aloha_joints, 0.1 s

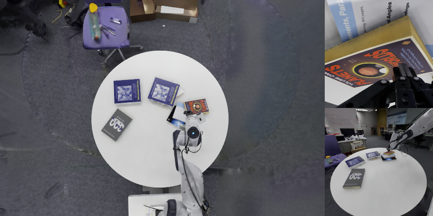R joints -19 57 4 -74 -16 159 19, 818 -234 94, 42 -19 -89, 40 92 0, 0. Camera 745 2 1168, 10 -1 -99, -4 -100 0
[-0.332, 1.002, 0.074, -1.289, -0.276, 2.767, 0.335, 0.00]

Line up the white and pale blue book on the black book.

[-0.319, 1.140, 0.064, -1.063, -0.274, 2.708, 0.340, 0.00]
